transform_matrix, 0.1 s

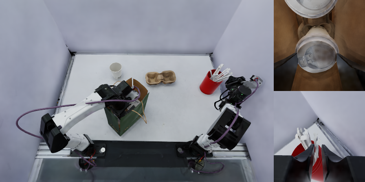R 369 -539 210, 90 -44 -4, -40 -78 -49, 16. L 159 115 164, 14 -22 -96, -74 -67 4, 77. Camera -177 19 965, 52 1 -86, 0 -100 -1
right matrix: -0.185 -0.396 0.899 0.369 -0.456 -0.776 -0.436 -0.539 0.870 -0.491 -0.037 0.210; gripper: 0.016
left matrix: 0.655 -0.742 0.144 0.159 -0.710 -0.670 -0.219 0.115 0.259 0.041 -0.965 0.164; gripper: 0.077

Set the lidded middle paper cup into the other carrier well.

right matrix: -0.185 -0.396 0.899 0.369 -0.457 -0.776 -0.436 -0.539 0.870 -0.491 -0.037 0.210; gripper: 0.015
left matrix: 0.654 -0.742 0.147 0.160 -0.709 -0.670 -0.220 0.116 0.262 0.040 -0.964 0.152; gripper: 0.074
